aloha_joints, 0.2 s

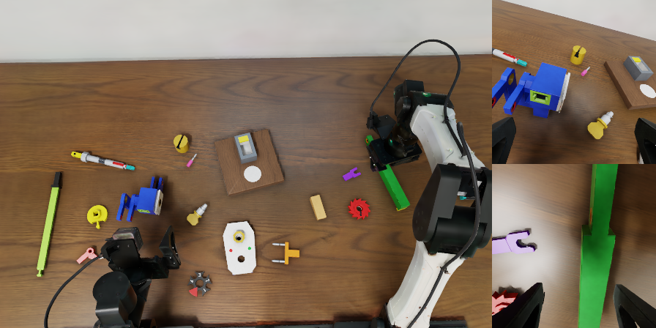R joints -8 126 98 -67 1 -25, 396 -315 55, -8 0 -100, 28 -96 -2, 54. L joints 2 1 7 -28 8 -12, 219 238 139, 92 -9 -38, 0 -97 23, 90. Camera 50 42 932, 38 -1 -93, -3 -100 0
[0.029, 0.014, 0.114, -0.493, 0.134, -0.203, 1.00, -0.146, 2.194, 1.716, -1.167, 0.009, -0.433, 0.60]

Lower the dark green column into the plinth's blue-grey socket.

[0.029, 0.014, 0.114, -0.493, 0.134, -0.203, 1.00, -0.156, 2.209, 1.745, -1.160, 0.015, -0.446, 0.60]
